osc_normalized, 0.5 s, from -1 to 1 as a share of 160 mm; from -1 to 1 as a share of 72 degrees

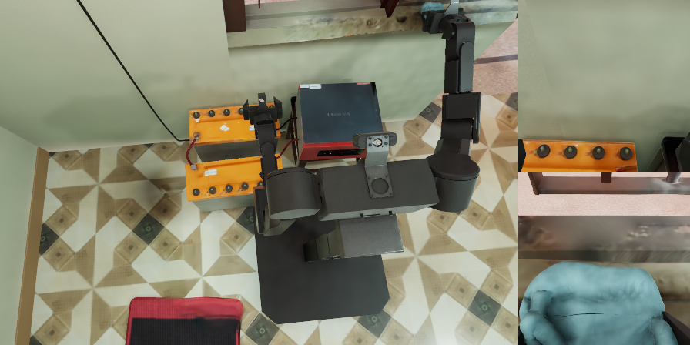R 641 -399 932, 88 0 -48, 1 -100 1, 72. L 448 233 759, 94 1 -35, 2 -100 3, 99. Camera -165 293 1837, 29 -2 -96, -8 -100 0

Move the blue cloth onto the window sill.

[0.205, -0.012, -0.025, 0.000, -0.001, -0.002, -0.38, 0.000, 0.000, 0.000, 0.000, 0.000, 0.000, -0.98]
